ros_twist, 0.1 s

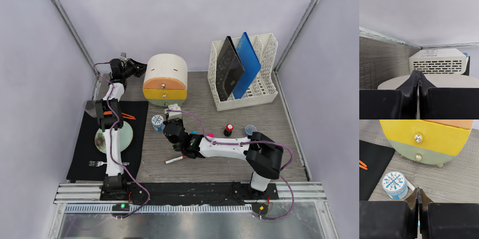R 296 71 181, 94 25 -22, 26 -97 2, 0. L 678 219 133, 73 -67 -12, -4 -22 97, 0. Camera -160 8 963, 50 3 -87, 0 -100 -3

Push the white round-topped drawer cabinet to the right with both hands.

right_twist: {linear: {x: 0.000, y: 0.000, z: 0.000}, angular: {x: 0.00, y: 0.00, z: 0.00}}
right_gripper: {position: 0.000}
left_twist: {linear: {x: -0.089, y: -0.012, z: -0.053}, angular: {x: 0.01, y: 0.19, z: 0.01}}
left_gripper: {position: 0.000}
